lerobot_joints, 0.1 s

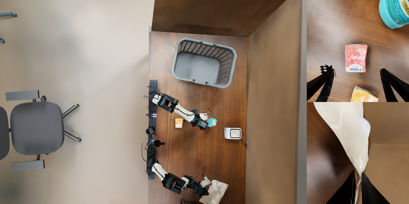R joints -24 113 46 43 10 -78, 442 -482 82, 75 -52 -41, 25 -34 90, 10. L joints -28 101 71 -50 -11 -43, 329 113 91, 24 8 -97, 28 -96 -1, 82. Camera -56 186 2009, 3 2 -100, 100 3 3
{"right_j1.pos": -24.1, "right_j2.pos": 113.1, "right_j3.pos": 46.1, "right_j4.pos": 42.8, "right_j5.pos": 9.7, "right_j6.pos": -78.4, "right_grip.pos": 10, "left_j1.pos": -27.6, "left_j2.pos": 101.4, "left_j3.pos": 70.6, "left_j4.pos": -49.5, "left_j5.pos": -10.5, "left_j6.pos": -43.0, "left_grip.pos": 79}

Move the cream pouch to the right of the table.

{"right_j1.pos": -24.4, "right_j2.pos": 117.0, "right_j3.pos": 46.7, "right_j4.pos": 45.1, "right_j5.pos": 8.5, "right_j6.pos": -78.9, "right_grip.pos": 6, "left_j1.pos": -27.6, "left_j2.pos": 101.4, "left_j3.pos": 70.6, "left_j4.pos": -49.5, "left_j5.pos": -10.5, "left_j6.pos": -43.0, "left_grip.pos": 78}
